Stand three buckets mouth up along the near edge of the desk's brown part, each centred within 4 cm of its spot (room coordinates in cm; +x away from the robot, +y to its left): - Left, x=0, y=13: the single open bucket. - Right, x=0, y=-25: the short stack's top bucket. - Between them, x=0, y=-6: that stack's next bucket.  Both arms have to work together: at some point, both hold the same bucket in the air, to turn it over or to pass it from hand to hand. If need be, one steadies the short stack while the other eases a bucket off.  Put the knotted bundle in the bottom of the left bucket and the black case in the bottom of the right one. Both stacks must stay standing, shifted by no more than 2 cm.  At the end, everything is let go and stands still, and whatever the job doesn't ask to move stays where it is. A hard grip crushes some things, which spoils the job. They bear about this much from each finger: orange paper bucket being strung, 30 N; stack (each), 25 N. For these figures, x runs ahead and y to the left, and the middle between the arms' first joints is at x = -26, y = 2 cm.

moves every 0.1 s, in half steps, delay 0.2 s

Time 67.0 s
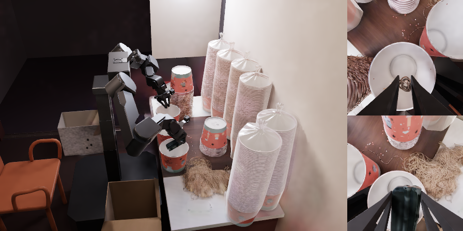C535 R510773587538589525558498419052e464703510 L489778678536589472439499421021e459734765

R481500522502494502490 L513494494e507506493
R483498518 L512494500
R484498516502494502490 L508496503
R484500512 L506494503
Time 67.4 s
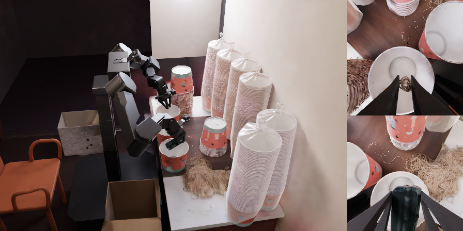C535 R509773589538589526559498420052e466705510 L491777676536589472439500421021e461735763

R488498512 L506494503
R488498512 L506496503
R490498511 L504496503
R493500507 L504498503
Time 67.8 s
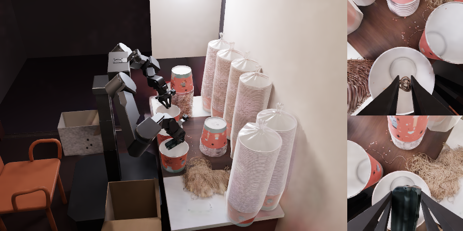C535 R508773590537589526560498420052e466705510 L491777676536589472439500421021e461735763

R496502501
hold
hold
hold
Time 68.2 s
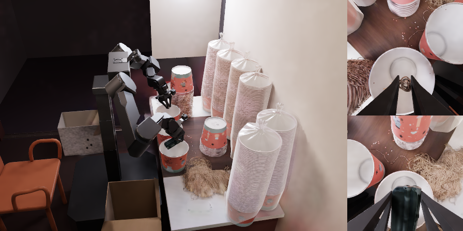C535 R507773591536589527561499421052e466705511 L491777676537589472439500420021e461735763

hold
R499526504 L519518497502498502490
R499554508502502500490 L535536493
R497576510 L527556492
R505578497 L511568495
R510576489 L492578499
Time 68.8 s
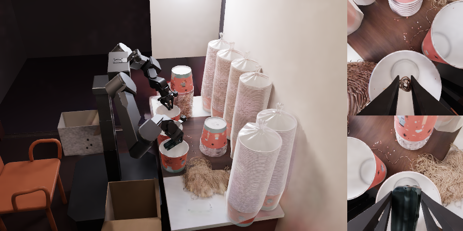C535 R506779594537588530563500422052e468709512 L496781676537589473440501420021e462736762

R508578489 L486582498501500506490
R508574489 L490574497
R506570489 L490570497
R508558487 L491560495
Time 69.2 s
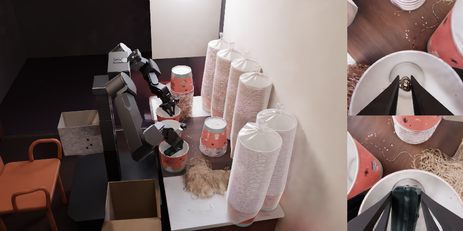C535 R506793594536588530562501422052e470717515 L497794676538588473440501420021e459740761

R506550487e495530507 L491550495
R508540489e493526505 L491540493
R511534491 L489536492
R519522493 L489530492
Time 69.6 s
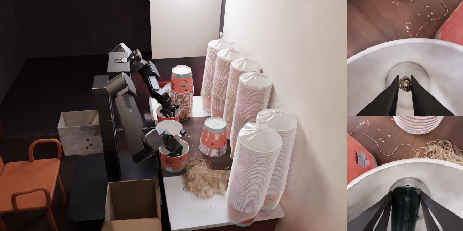C535 R505803594535589529563501422052e471722517 L497804676538589473441501420021e458744760

R515518492 L489524490
R511512491498502498516 L491516493499502504515
R511506491498502498516 L489510490499502504515
R511504493498502498512 L489506490500502502511
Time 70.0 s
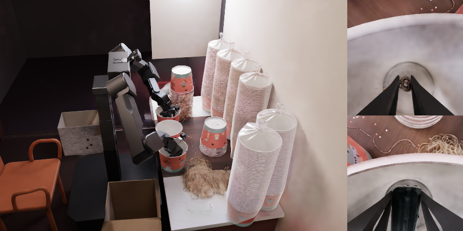C535 R505807594535589529562501422055e470725517 L498808677538589474441501420024e457745759

R511504491 L488506488
R509504491 L490506488
R509502495 L490504488
R506500497 L491504493
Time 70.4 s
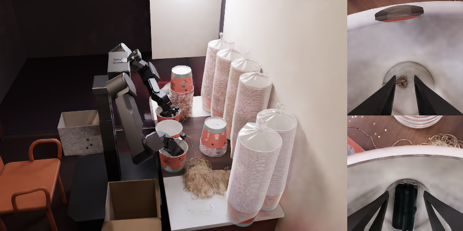C535 R505807593536589528562500422067e470725517 L497808677537589474440501420034e457745759

R504476499 L494478497
R502452498 L498452498
R504408503 L503406494
R506374501 L511370495495502493500
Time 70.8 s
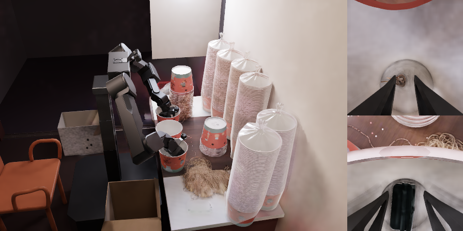C535 R506807593535590527561500421067e470724517 L495808676535590475441500420034e458745759

R511354506503498492500 L514352498495502491500e515454522
R503358508503498494500 L506356501497502494500e518454519
R501360510505498495534 L506358497495502491540
R503358508505496495534 L506356497495502491540
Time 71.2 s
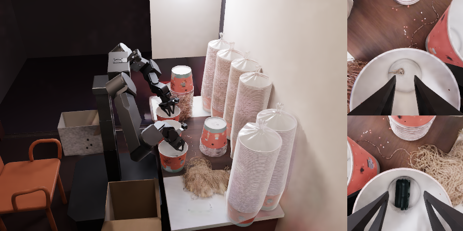C535 R506786592534590525560499420067e468714513 L495788676533591476441500419034e462740760

R503408505503496492520e478468487 L505406495495504493540
R505458505501498490500e487494494 L501456490495506493531
R488498500 L495490495498502500519
R489498507 L495492495498502500506
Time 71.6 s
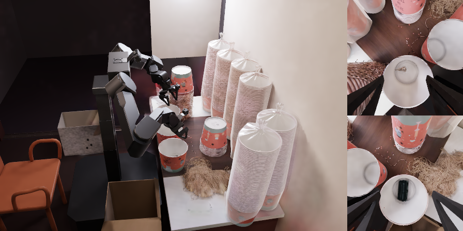C535 R508765592538589527560499420099e465705510 L497768676536590475441501419093e466732762

R489498507 L495492495
R489498507 L495492495
R491500505 L497492495
R494500501 L496494497
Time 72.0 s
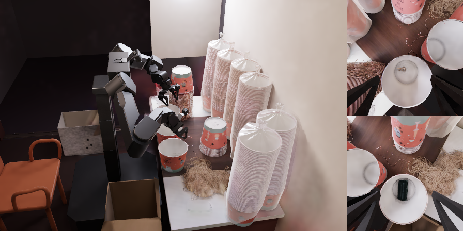C535 R508765592538589527560499420100e464705510 L497767676536590474441501419098e466732762

hold
hold
hold
hold
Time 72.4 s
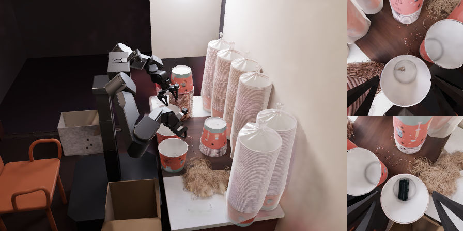C535 R507765593537589528561499421100e464705510 L496767676536590474440500420098e466732762

hold
hold
hold
hold
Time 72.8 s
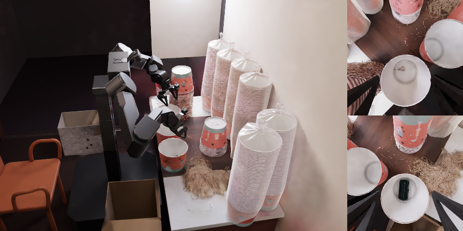C535 R507765593537589528561499421100e464705510 L496767676536590474440500420098e466732762

hold
hold
hold
hold
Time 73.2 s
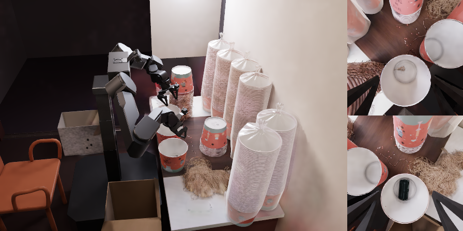C535 R507765593537589528561499421100e464705510 L496767676536590474440500420098e466732762

hold
hold
hold
hold
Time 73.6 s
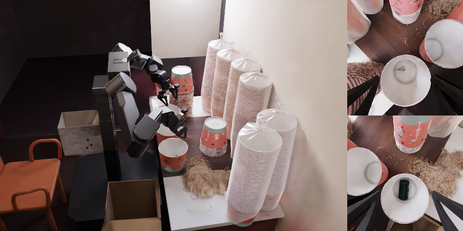C535 R507765593537589528561499421100e464705510 L496767676536590474440500420098e466732762

done
